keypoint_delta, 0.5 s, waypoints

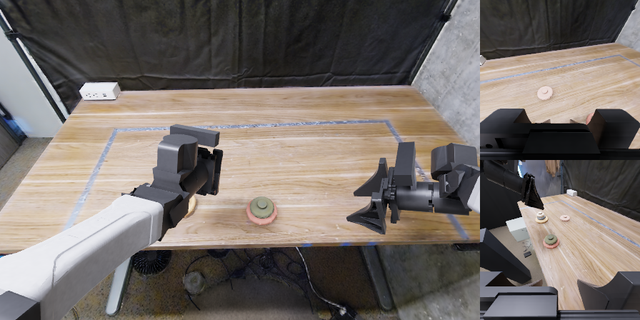R 261 505 321, -78 48 41, 47 0 88, 74. L -82 488 397, 23 48 85, 96 1 -26, 40. Camera 626, -1 73 68, 100 1 0

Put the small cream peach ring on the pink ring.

R500500500 L437503500470517505457518485
